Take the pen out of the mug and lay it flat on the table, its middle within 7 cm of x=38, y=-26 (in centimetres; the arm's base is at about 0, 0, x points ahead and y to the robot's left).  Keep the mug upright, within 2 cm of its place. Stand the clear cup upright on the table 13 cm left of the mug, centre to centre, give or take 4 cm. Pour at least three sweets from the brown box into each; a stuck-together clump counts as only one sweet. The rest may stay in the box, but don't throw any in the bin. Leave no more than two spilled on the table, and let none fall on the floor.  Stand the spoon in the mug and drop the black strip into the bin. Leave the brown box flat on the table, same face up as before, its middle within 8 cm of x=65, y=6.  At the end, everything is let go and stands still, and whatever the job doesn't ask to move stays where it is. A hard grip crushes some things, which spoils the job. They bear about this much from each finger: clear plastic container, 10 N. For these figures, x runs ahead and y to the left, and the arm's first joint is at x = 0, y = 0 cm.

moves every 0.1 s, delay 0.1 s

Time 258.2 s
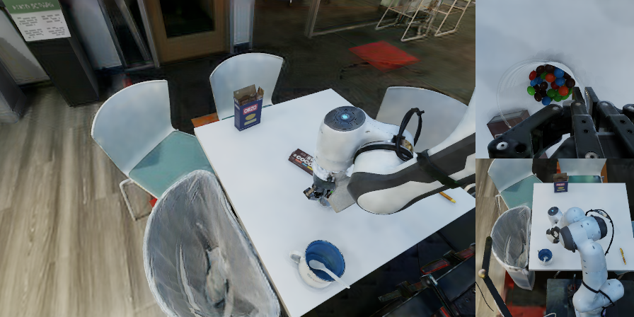C549 R565653346518598509412520457008e612501290

R498501500495500510500
R499501499495499510500
R500499499495499510500
R500497499495499510500
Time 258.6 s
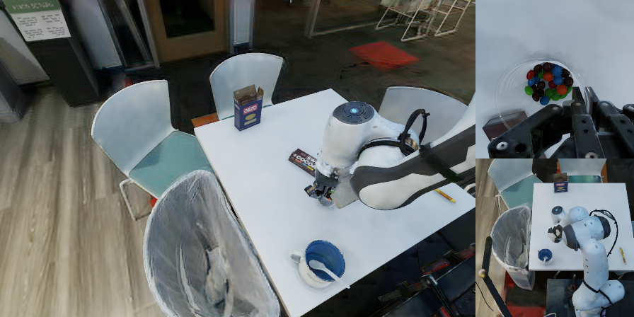C549 R565653347511599505410512457008e615501292

R500496499495499510500
R501495499495498510500
R501495500496498510500
R501495500496499510500
